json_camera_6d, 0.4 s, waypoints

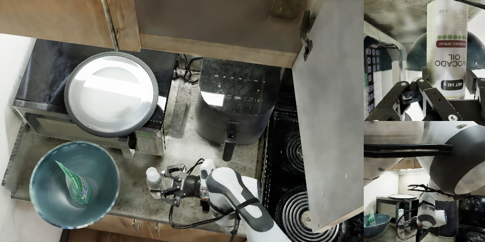R -87 206 1446, -93 -2 37, -18 89 -42, 53. Camera 1532, 0 -39 -92
{"arm": {"position": [-0.087, 0.206, 1.446], "rotation": [0.317, 0.455, 0.832, -0.182, 0.890, -0.417], "gripper": 0.053}}

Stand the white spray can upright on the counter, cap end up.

{"arm": {"position": [-0.084, 0.198, 1.462], "rotation": [0.260, 0.419, 0.870, -0.155, 0.907, -0.391], "gripper": 0.013}}
